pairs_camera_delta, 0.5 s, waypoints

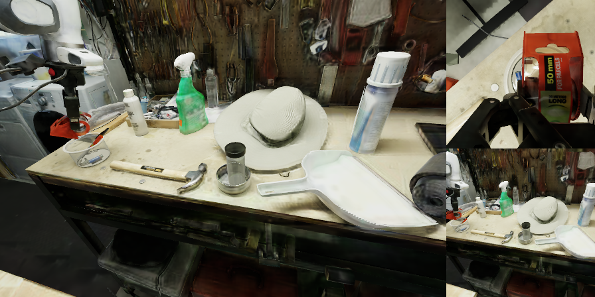R -436 -74 605, -16 90 41, -55 -43 72, 56. Camera 379, -7 -82 -56

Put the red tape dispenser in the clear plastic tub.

position x=-2 y=+26 z=+17 rotation rx=+0.8 ry=+0.7 rz=-0.1 grip=-40
